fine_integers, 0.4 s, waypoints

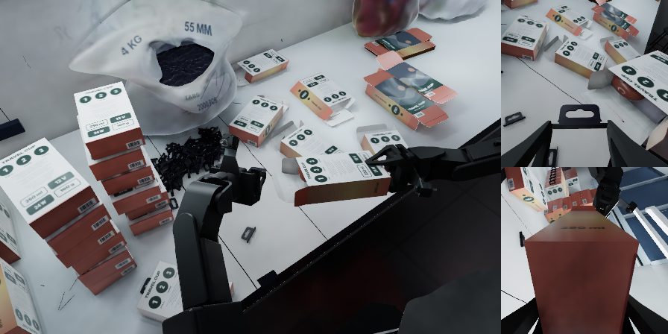R 345 -133 208, 41 91 2, 22 -12 97, 54. L 468 124 257, 32 -82 -48, -84 -48 25, 51. Camera 77 399 832, 54 -37 -75, -58 -82 -1
34475,-13259,20779,7019,19936,21537,5447,46754,12392,25659,20090,-9740,9724,5140

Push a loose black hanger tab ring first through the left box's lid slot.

38107,-17545,23160,4160,22145,24060,5002,41785,6904,30208,17649,-11799,8078,4849
